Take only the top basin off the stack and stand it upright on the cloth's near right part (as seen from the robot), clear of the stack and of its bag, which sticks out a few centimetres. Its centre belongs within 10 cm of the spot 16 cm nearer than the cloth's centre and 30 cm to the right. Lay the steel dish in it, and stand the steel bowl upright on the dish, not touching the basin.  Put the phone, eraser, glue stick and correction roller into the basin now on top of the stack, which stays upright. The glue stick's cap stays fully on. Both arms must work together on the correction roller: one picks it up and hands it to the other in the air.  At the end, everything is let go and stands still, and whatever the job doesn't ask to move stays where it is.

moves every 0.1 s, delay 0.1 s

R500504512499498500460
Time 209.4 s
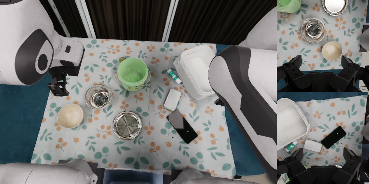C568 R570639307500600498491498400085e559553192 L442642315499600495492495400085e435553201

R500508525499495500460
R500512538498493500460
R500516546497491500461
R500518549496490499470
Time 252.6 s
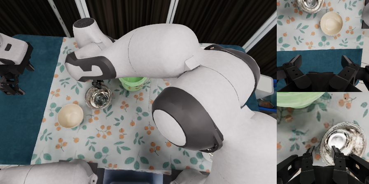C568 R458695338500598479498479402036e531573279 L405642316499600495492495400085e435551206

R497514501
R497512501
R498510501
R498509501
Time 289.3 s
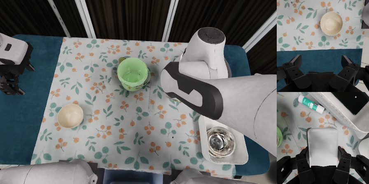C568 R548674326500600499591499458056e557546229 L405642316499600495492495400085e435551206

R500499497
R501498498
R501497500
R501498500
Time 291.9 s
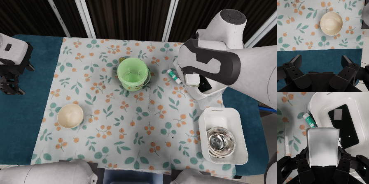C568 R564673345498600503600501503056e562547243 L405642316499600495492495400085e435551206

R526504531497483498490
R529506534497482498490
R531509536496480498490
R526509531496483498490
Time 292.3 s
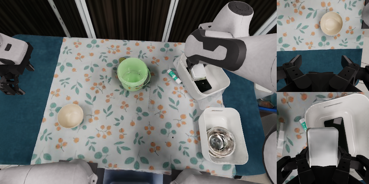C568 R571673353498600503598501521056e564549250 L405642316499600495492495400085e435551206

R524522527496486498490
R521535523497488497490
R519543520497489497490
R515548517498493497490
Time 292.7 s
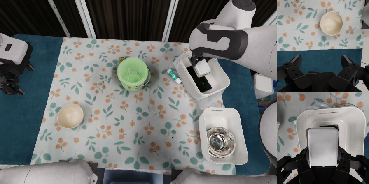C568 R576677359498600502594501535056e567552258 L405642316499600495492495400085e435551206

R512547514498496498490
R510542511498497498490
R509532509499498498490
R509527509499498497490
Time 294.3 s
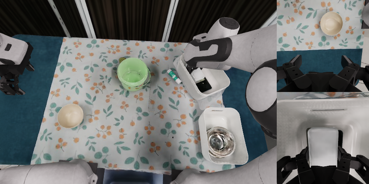C568 R577699361497600500592502539056e571561272 L405642316499600495492495400085e435551206

R507508506500500497514
R507508506500500497512
R506507506500500498512
R503506504499500499506
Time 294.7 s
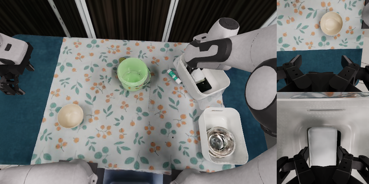C568 R579700362499600500592501540065e571561273 L405642316499600495492495400085e435551206

R500503503
hold
hold
R500498498
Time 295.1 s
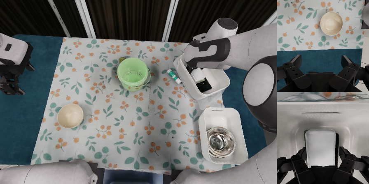C568 R579701363500600500592500540068e571563275 L405642316499600495492495400085e435551206

R501498497
R501499497
R500499497
R500498497
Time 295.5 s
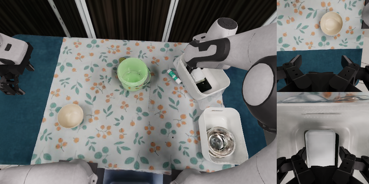C568 R579701363500600500592500540068e571563275 L405642316499600495492495400085e435551206

R500498498
R500498498
R500498499
R500498499
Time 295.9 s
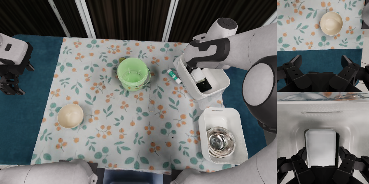C568 R579701363500600499592501540068e571562275 L405642316499600495492495400085e435551206

R500498499
R500489499 L509505508500502499475
R500481499 L517511516499504498475
R500471499 L525518525499506497479
R499465499 L530523534499508497488
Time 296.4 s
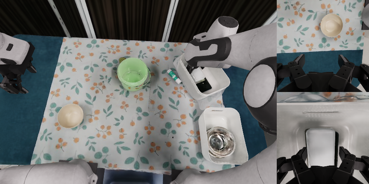C568 R580699363500600499592500540068e571561273 L408643317501600495489495401067e435551207

R498463499 L531525538499508497500
R497463499 L530526540498509497500
R495463499 L529525542498509497500
R494464499501500501500 L528524543498509497500
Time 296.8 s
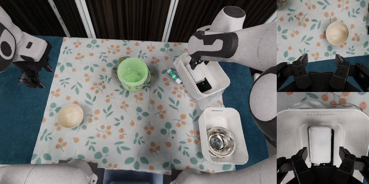C568 R580688363501600499592499540068e569557267 L418649324505600494481495402060e432548215

R486467499500499499500 L529524544498508497500
R479470499500499498500 L530524544498508497500
R474473500499498496500 L530524545498508497500
R468482501499497494465 L530525545499509497500
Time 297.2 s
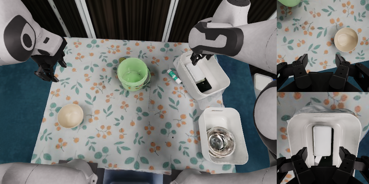C568 R577677363503600499591498541068e567554262 L427656333509599491473494404060e432546228

R464489502499497492465 L530526545499509497500
R462496502498497492469 L530527545499509497500
R462500502498497491477 L531527545498509497500
R462501503498496491486 L531527545499509497500
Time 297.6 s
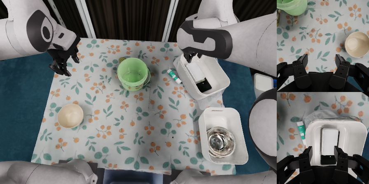C568 R567673363511599497589491544042e564553260 L437662342513599489464495407060e434546242

R463503505498496491495 L532528545499509497500
R462504506498496491500 L532529545499509497500
R462506507498497491500 L532529545499509497500
R461507508498497491500 L533529545499509497500
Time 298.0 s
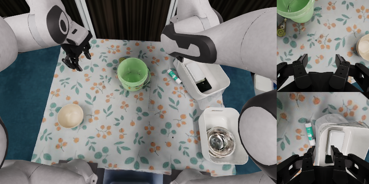C568 R556671362522598496586483549033e560553261 L446668351517598487456495410060e437548255

R460508508498496492500 L533530545499508497500
R460509509498496492500 L534530545499508497500
R460509509498496492500 L534531545499509497500
R465516508498497492500 L534531544499509497500
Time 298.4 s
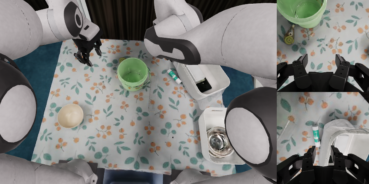C568 R546671363531595495581476553033e556555264 L455674360519597484449496414060e441552267

R470524508498497492500 L535531544499509496500
R474531507497497492500 L535531543498509496500
R486536507498498495500 L535530541498509496500
R494537506498499497500 L533528538497508496500
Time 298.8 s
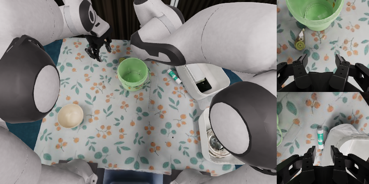C568 R538675363540592495577470556033e553558269 L464681370521596483442498419060e444558279

R501534506 L529525533497507496500
R503530506 L525522529497506497500
R501523507 L519517522497505498500
R499521507 L517515518497505498500
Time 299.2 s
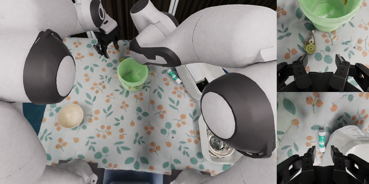C568 R539683363543590493576468557033e551562274 L472686378523595480436499423060e447565288

R498519507502499503500 L515513516497504498500
R498518506502499503500 L514512514498503498500
R498518505 L514512513498503498500
R499518503 L513512511498503498500
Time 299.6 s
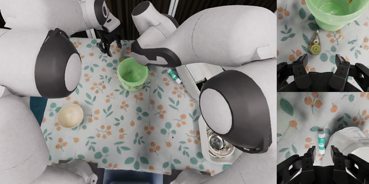C568 R540685364543590493576468557033e552563275 L475688382523595479434500425060e448568292

R499518502 L513512510498503498500
R499518502 L512511510497502498500
R498517501 L511511509497502498500
R497515501 L509509508498502499500
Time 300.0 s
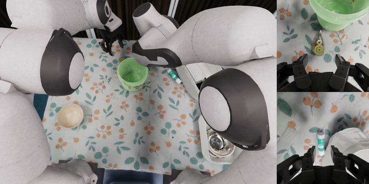C568 R541687364543590493576468557033e552563276 L477690384524595478433500426060e448570294

R497513501 L507508506
R497512501 L506507504
R497512501 L506507503
R496512501 L506507503
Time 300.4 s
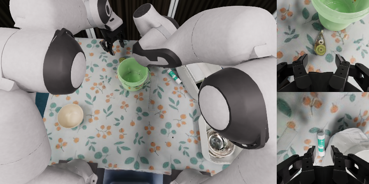C568 R541688364543590493576468557033e552564276 L478690385524595478432500427060e449572295

R497510500 L505506503
R498507499 L503505502
R499503499 L501503502
hold
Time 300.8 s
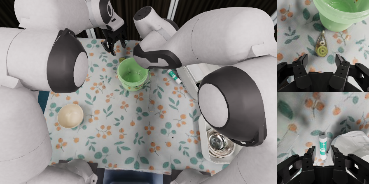C568 R540690364541591494576469557033e552564277 L479692385524594476431500427060e449573296

hold
L499498499
L499498499
L499499498
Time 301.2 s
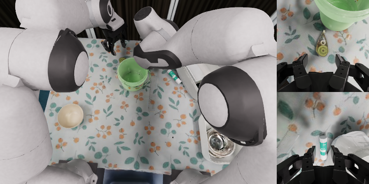C568 R540691364541591495576469557033e552564277 L479692386525594476431500427060e449574297

L499499498
L500499498
L500499498
L499499498
L499499498
L499499498
L499499498
L499499498
L499499498
L499499498
L499499498
L502510496
L505521495500499500500
R505511499 L507532494
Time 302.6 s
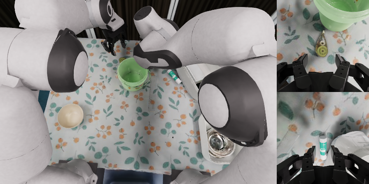C568 R540690364541591495576469557033e552564277 L479693385525594476431499427060e449574297

R510521498 L510539496
R514531499 L510539500
R515539501 L510535502
R513538502 L508527505502498499500
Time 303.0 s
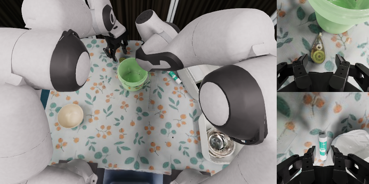C568 R543694363541591494576469557033e553565278 L481700381524594474431497428060e450576298

R511534504 L507521507503498499500
R507525505 L506517508503498499500
R505519506 L506514509503498499500
R503514506 L506513508503498499500
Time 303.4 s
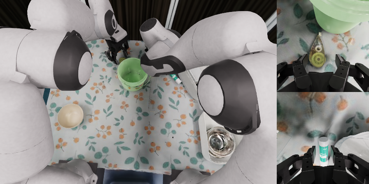C568 R546702362541591494576469557033e554568281 L481705380524593474431497428060e450577299

R502512506 L506512508503498499500
R502510506 L506511509503498499500
R502510505 L505510509503498499500
R502509505 L505510509503498499500
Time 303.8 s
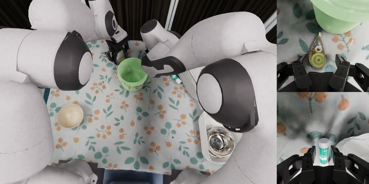C568 R547704362541591494576469557033e554568282 L482705380524594474431497428060e450578300

R501508505 L505510509503498499500
R501508505 L505510509503498499500
R501508505 L504509507
R501507505 L503507505501500500460
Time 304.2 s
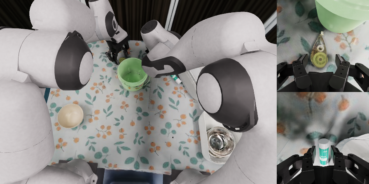C568 R547704362541591494576469557033e554569283 L482707381525594476432499426060e450578300

R500505504 L502503504501500500460
R499502504500499499467 L501500503501501500460
R498500504500499499467 L500498504500501500460
R498499504500500499470 L499498503500501500462
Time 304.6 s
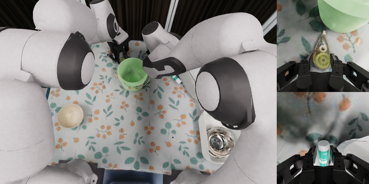C568 R548706363541591494576470557026e554570283 L483708381525594477433499426037e451579301

R498499503500500499478 L499499501500501500464
R499492501500500500478 L498491501499500500464
R498485498499500500478 L498483501499500500464
R497474496 L498466502
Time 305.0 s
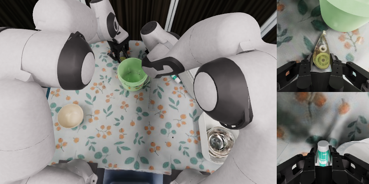C568 R546706364541591495576469557023e553570283 L483708383525594478433500426036e451579300

R495464492 L499451501
R491448488 L498433501
R487437485 L497421501
R486430482 L496421499498499502490
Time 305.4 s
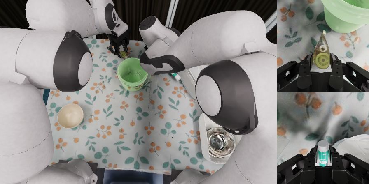C568 R545698365542591496576467556022e553567280 L484696386527594478432502427036e450576298

R486427479 L494427498497499503490
R490441479497499501490 L493451494497499503490
R494458480497499501490 L492474492497499504490
R497474481496499501490 L492491491497499504490
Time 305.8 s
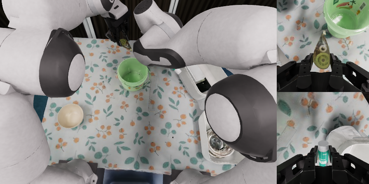C568 R541679364542590497576466556022e553560272 L485676388528594479432504427036e449570293

R499485482496499502490 L492499490496498504490
R499489483496499502490 L492500490496498504490
R499488483496499502490 L492500490496498504490
R499486483496499502490 L493499493497499503490
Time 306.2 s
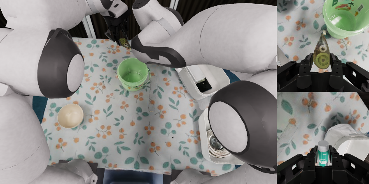C568 R540675364543590497576466556022e553558269 L485675387527594478432502427036e449569292

R498485483496499502490 L495498495
R498487484496499502490 L497498497
R499490484496499501490 L499497498
R499493485496499501490 L500497499
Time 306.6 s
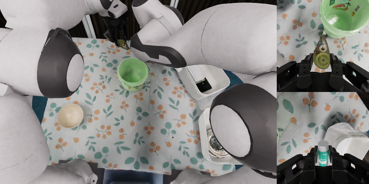C568 R540673363542590497576466556022e553557268 L483676386525594476432499426036e449569292

R500494485496499502490 L501497499
R500494486497499502490 L501497499
R500494486497499502490 L501498499
R500495488
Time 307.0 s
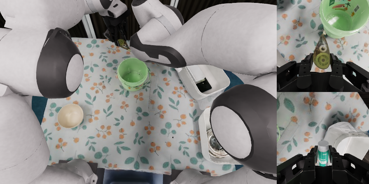C568 R539672362542591496576467556022e553557267 L483675386525594476432499426036e448569292

R501496490
R502498494
R502500497
R502501500
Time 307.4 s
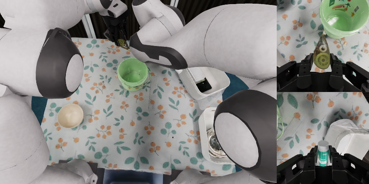C568 R539671359541591495576469558022e553556265 L483675386525594476432499426036e448569292

R500502501
R499502502
R498501502
R498501503
R498501503
R499501503
R499501503
R499501503
R503495502501504500490
R508488501501508500490
R517488499502515501490
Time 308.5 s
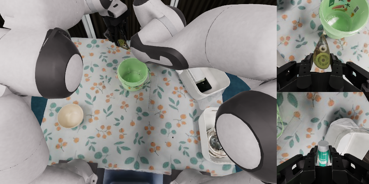C568 R540671359541591494576470557022e553556264 L483675386525594476432499426036e448569292

R525488497503522501490
R531491495503526501490
R533493494503527500490
R532495493503528500490
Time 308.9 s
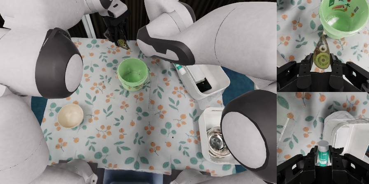C568 R546669359536593490587470541022e555555264 L483675386525594476432499426036e448569292

R530496492503528500490
R530496491503528500490
R530496490503528500490
R530496489502528500490
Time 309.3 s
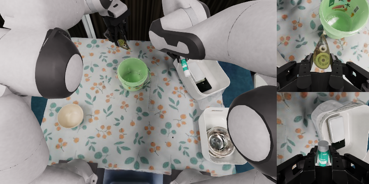C568 R555669358531594484595471515022e558555263 L483675386525594476432499426036e448569292

R530496488502528501490
R530496488502528501490
R530496488503528500490
R529496487503528500490
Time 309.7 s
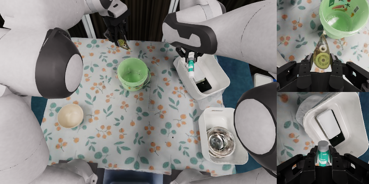C568 R565669357523595479596474488022e561554263 L483675386525594476432499426036e448569292

R528497487503528500490
R528497487503528501490
R528498488503528501490
R529498489503528501490
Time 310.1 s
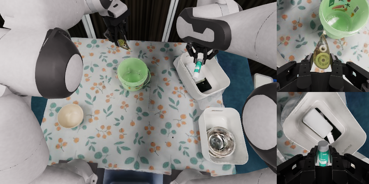C568 R574668355516596477589476462022e563554262 L483675386525594476432499426036e448569292

R528498489503528501490
R528499490504527501490
R527499490504527501490
R527499490504528501490
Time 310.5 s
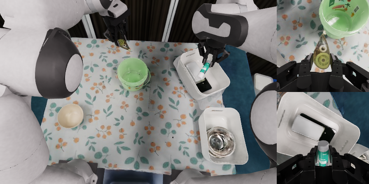C568 R583668353507597476576479438022e566553261 L483675386525594476432499426036e448569292

R527499490504528501490
R526503490504528501490
R526506490504528501490
R521519488503524501490
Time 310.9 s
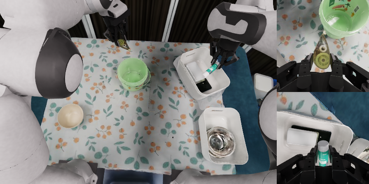C568 R592668351499598479557483419022e569553260 L483675386525594476432499426036e448569292

R517531486502521500490
R510533487501516500490
R503539488500511500490
R499540491500506500490
